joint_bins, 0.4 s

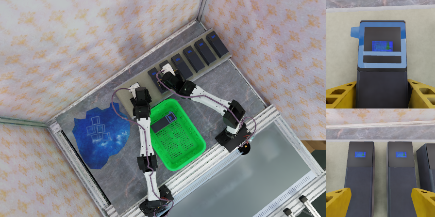R joints 16 107 88 -34 15 19, 483 -211 150, 62 -9 -78, -14 -99 0, 73. L joints -31 147 142 -55 -7 -21, 514 -27 91, 48 -18 -86, -23 -97 7, 55. Camera 241 35 1424, 10 -9 -99, -66 -75 0

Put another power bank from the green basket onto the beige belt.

128 128 128 128 128 128 201 128 126 124 131 127 127 37
